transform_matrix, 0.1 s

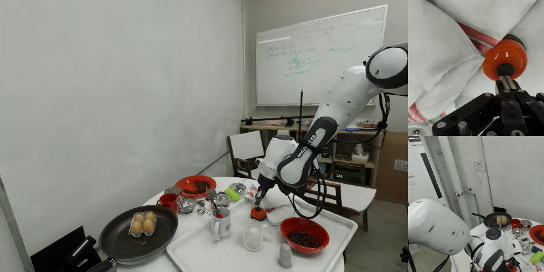R 672 -241 74, 31 -2 -95, 4 100 -1, 0. Camera 422 545 606, 53 -81 -24, -84 -54 -6
matrix: -0.951 0.040 0.307 0.672 0.035 0.999 -0.021 -0.241 -0.308 -0.010 -0.951 0.074; gripper: 0.000

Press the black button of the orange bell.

matrix: -0.949 0.036 0.313 0.674 0.035 0.999 -0.010 -0.238 -0.313 0.001 -0.950 0.065
